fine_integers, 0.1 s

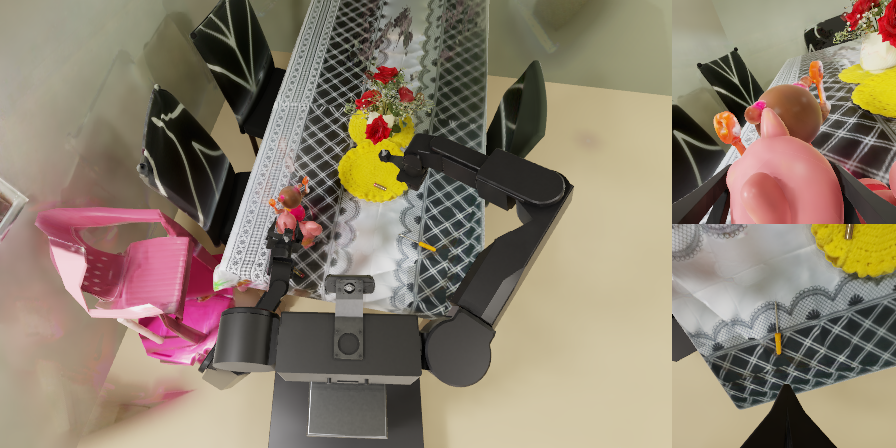R 493 -176 292, 1 -2 -100, 89 -46 2, 0. L 454 205 131, 100 -2 -2, -3 -96 -29, 66. Camera -160 4 1281, 47 3 -88, 3 -100 -2
49306,-17590,29210,26658,16110,-3,0,45433,20513,13115,-20890,3319,-20571,6604

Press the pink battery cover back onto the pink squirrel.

49304,-17587,29199,26659,16111,-6,0,44413,19929,10711,-21219,3400,-20411,2515
